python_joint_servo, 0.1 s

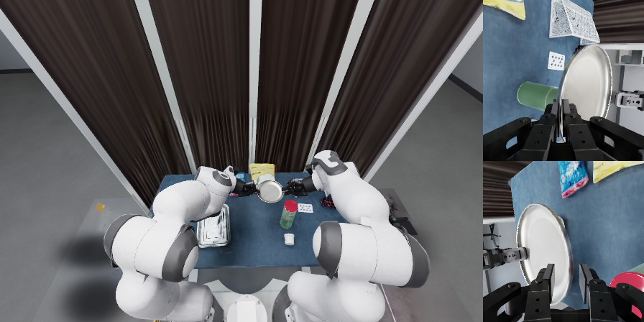R joints -25 -6 11 -138 56 110 -83, 465 -191 268, 10 76 -64, -9 -63 -77, 25. L joints -4 -3 -16 -139 -78 133 -12, 471 -42 256, 11 -79 -61, 7 -60 80, 3. Camera -105 2 1150, 66 3 -75, 1 -100 -3
right.servo_j([-0.435, -0.108, 0.186, -2.415, 0.980, 1.927, -1.448])
right.gripper.move(0.025)
left.servo_j([-0.062, -0.049, -0.271, -2.420, -1.358, 2.319, -0.215])
left.gripper.move(0.003)

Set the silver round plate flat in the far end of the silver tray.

right.servo_j([-0.466, -0.126, 0.153, -2.394, 0.938, 1.885, -1.402])
left.servo_j([-0.058, -0.052, -0.267, -2.426, -1.351, 2.312, -0.205])
left.gripper.move(0.000)
